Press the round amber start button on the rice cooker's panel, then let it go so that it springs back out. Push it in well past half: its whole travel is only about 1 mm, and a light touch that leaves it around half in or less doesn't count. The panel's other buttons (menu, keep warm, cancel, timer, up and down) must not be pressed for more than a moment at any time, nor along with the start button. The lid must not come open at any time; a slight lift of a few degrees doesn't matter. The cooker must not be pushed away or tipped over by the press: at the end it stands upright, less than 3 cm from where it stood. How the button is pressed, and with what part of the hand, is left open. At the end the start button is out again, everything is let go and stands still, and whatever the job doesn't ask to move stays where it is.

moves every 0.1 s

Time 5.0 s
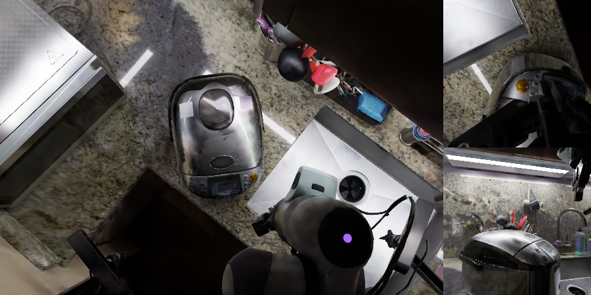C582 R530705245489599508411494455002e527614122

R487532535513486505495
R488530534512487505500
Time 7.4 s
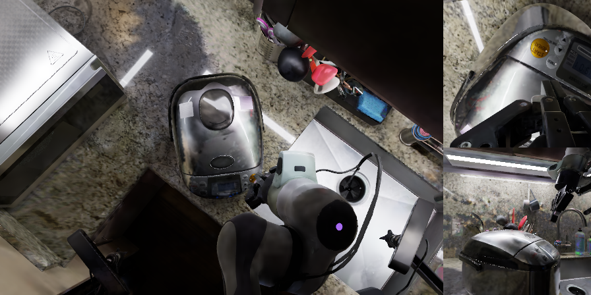C582 R524721263477594526424500435000e524617136

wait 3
R503514497
R507528493
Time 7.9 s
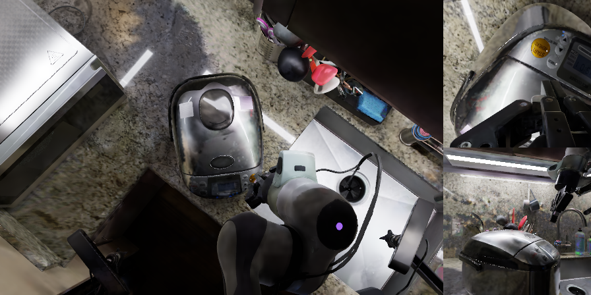C582 R524722263477594526424500435000e524618137

R509535491
R508540490
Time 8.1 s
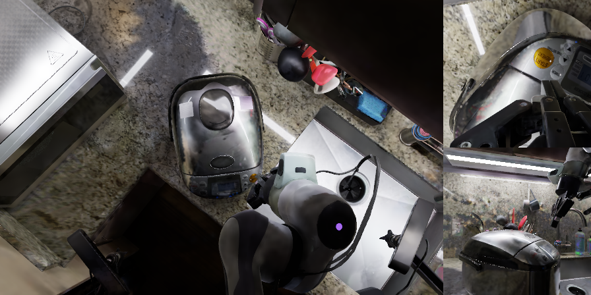C582 R526728262477594526424500435000e524618139

R506537491
R504532492
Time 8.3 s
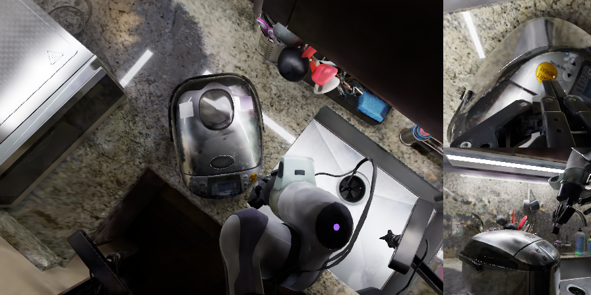C582 R526733262477594526424500435000e523619141

R503527493
R502521494
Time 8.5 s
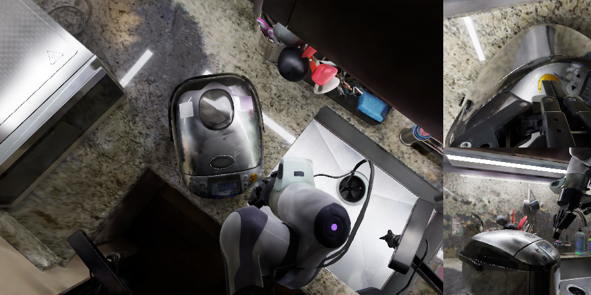C582 R527737261478594525424500435000e523620143

R499516496
R497512498
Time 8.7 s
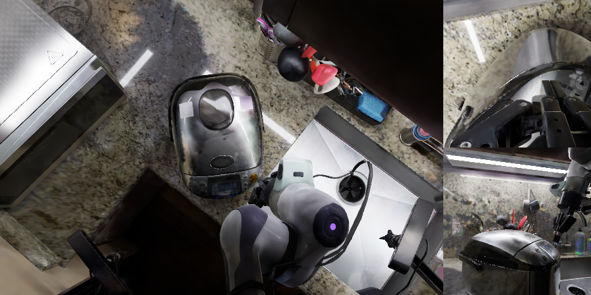C582 R527740261478594525424500435000e522621144

R495510499
R495507498
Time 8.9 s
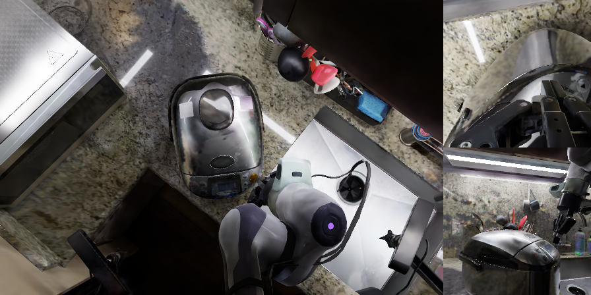C582 R527741262478594525424500435000e522621145

R495506499
R496505500
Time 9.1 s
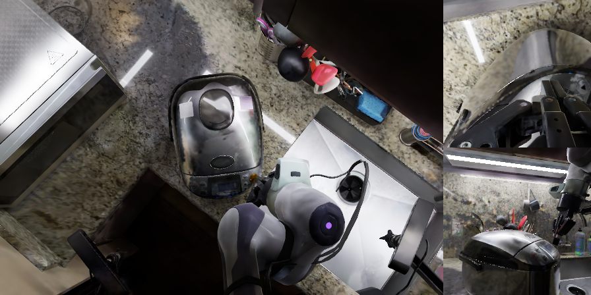C582 R526742262478594525424500435000e522621146

R496504500
R496504501
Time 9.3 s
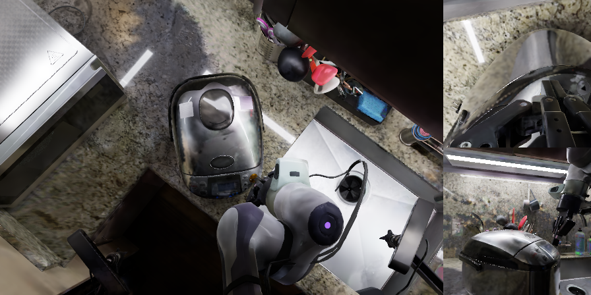C582 R526742262478594525424500435000e522621146

R496504501
R496504502
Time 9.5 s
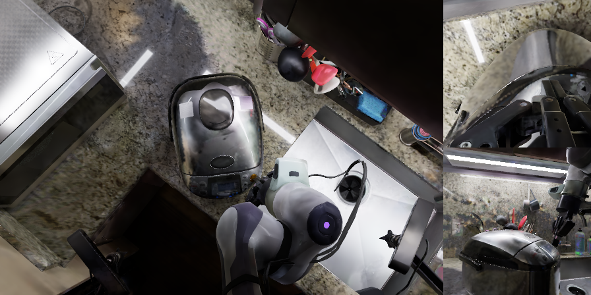C582 R526743262478594526424500435000e521622146

R496503501
R497503501
R497502501
R497502501
R497502501
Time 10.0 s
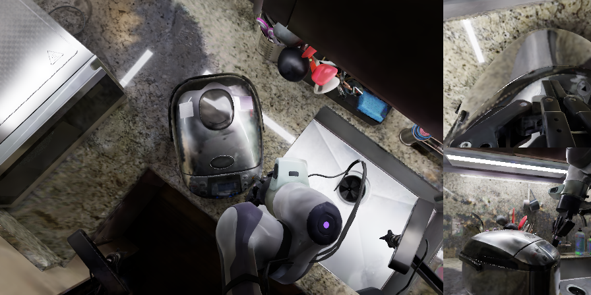C582 R526743262478594526424500435000e521622146

R497502501
R497502501
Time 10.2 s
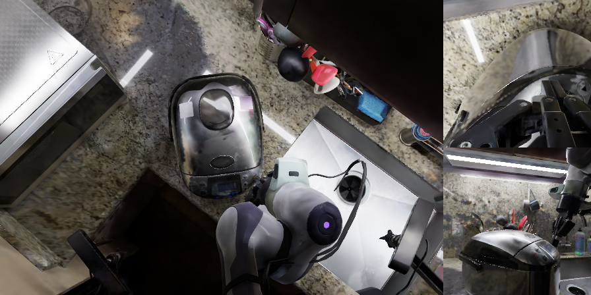C582 R526743262478594526424500435000e522622146

R497502501
R497502501
R497502501
R497502501
R497502501
R497502501
R503492494
R510482488
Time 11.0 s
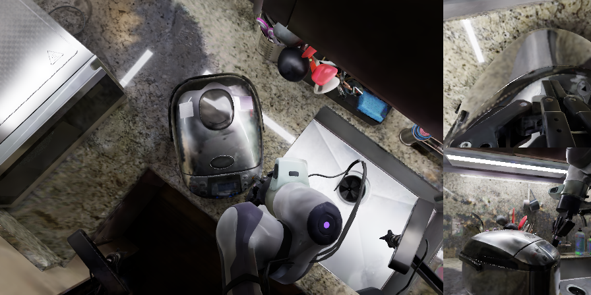C582 R526743262478594526424500435000e522621146

R518463480500500500540
R524446472500500500540
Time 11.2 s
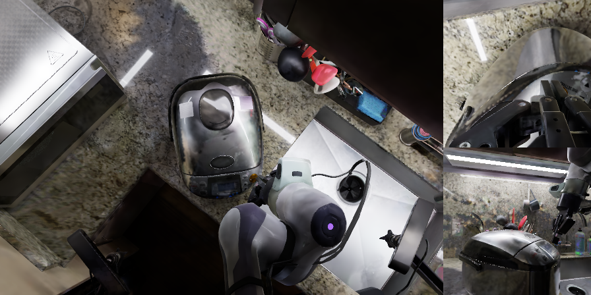C582 R528739262478594527424501434006e523621144

R526431464499500500540
R524424458498501501540
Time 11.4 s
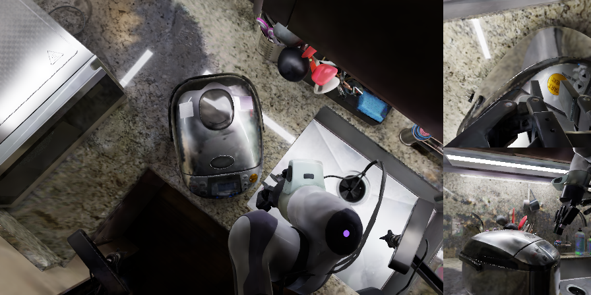C582 R532730261479594528425503434024e525618138

R515444462497501501540
R508467468497501501540
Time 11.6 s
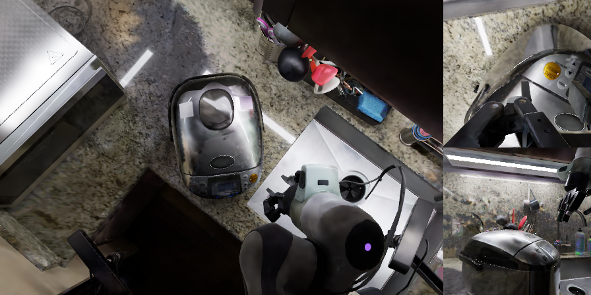C582 R535719258478593529425503434042e527616131

R502489474497501501540
R501502480496501500536
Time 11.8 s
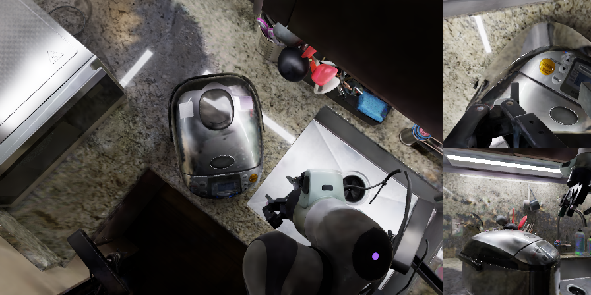C582 R535717256477593529425502434060e527615128

R501505482496501500527
R502503485496501500518
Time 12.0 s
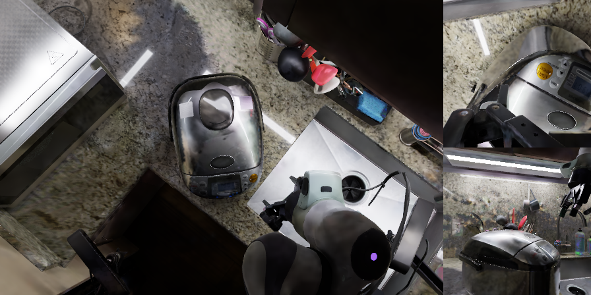C582 R535719255477593528425501434078e527615128

R502500487497501500509
R502497491
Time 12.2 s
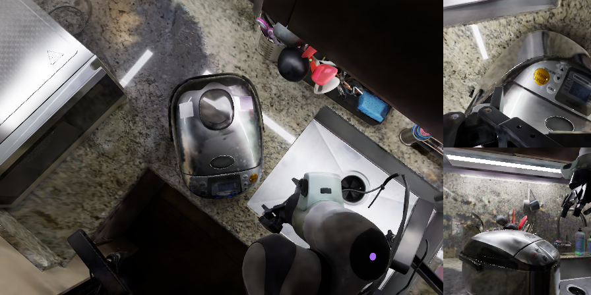C582 R535719253478594526425501434083e528615127

R501496494
R500496497
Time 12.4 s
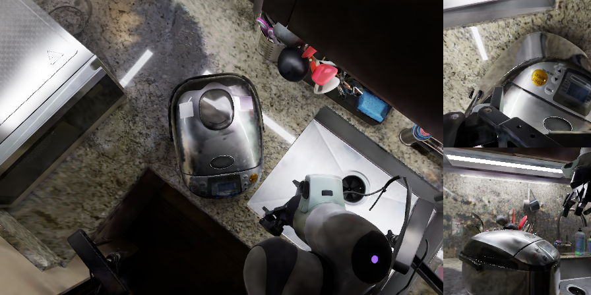C582 R535719252478594526424500435083e528615126

R500498499
hold
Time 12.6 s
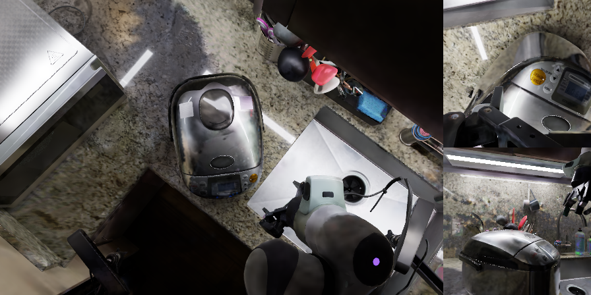C582 R535718252477594526424500435083e528615125

hold
R500502501
R500502502
R500501502
R500501502
R500501502
R500501502
R500501502
R500501502
R500501502
R500501502
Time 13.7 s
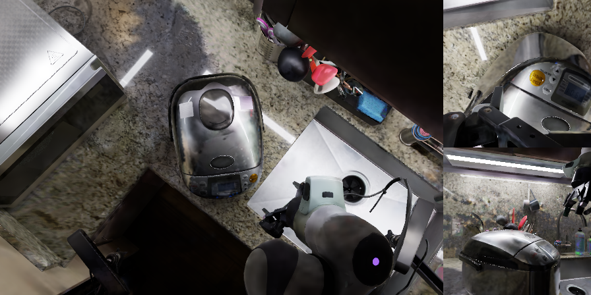C582 R535718251477594526424500435083e528615125

R500500502
R500499502
